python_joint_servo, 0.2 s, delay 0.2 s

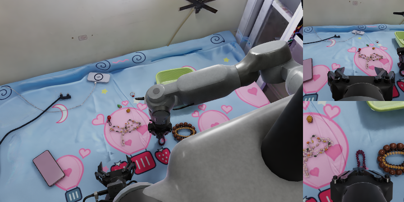R joints -6 71 -66 84 149 6 71, 363 14 10, 0 0 -100, -36 -93 0, 4. L joints 111 -75 -32 -125 -9 20 0, 302 218 130, 81 -11 -57, -13 -99 1, 89. Camera -52 227 1041, 49 -21 -85, -39 -92 0
right.servo_j([-0.098, 1.239, -1.159, 1.472, 2.600, 0.113, 1.242])
right.gripper.move(0.004)
left.servo_j([1.938, -1.304, -0.564, -2.181, -0.164, 0.341, 0.001])
left.gripper.move(0.089)

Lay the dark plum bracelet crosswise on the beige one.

right.servo_j([-0.037, 1.186, -1.122, 1.599, 2.641, 0.145, 1.332])
right.gripper.move(0.000)
